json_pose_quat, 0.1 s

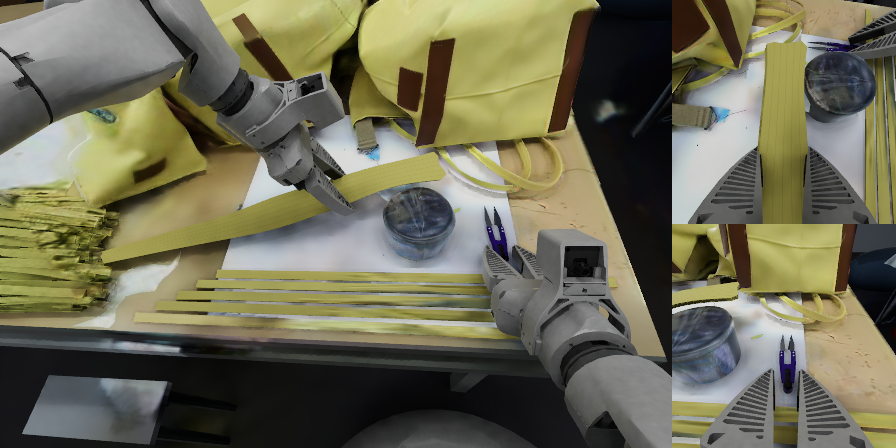R 508 -24 22, 77 5 -63, 6 -100 0, 31. L 598 223 49, 11 -41 -91, -97 -25 0, 59. Camera 244 131 512, 53 17 -83, 12 -98 -13
{"right": {"position": [0.508, -0.024, 0.022], "rotation": [0.014, -0.904, -0.025, -0.427], "gripper": 0.031}, "left": {"position": [0.598, 0.223, 0.049], "rotation": [0.130, 0.773, -0.597, 0.172], "gripper": 0.059}}

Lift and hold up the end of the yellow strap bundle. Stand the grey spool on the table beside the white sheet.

{"right": {"position": [0.506, -0.023, 0.033], "rotation": [0.020, -0.902, -0.035, -0.431], "gripper": 0.032}, "left": {"position": [0.598, 0.224, 0.054], "rotation": [0.136, 0.773, -0.595, 0.176], "gripper": 0.018}}
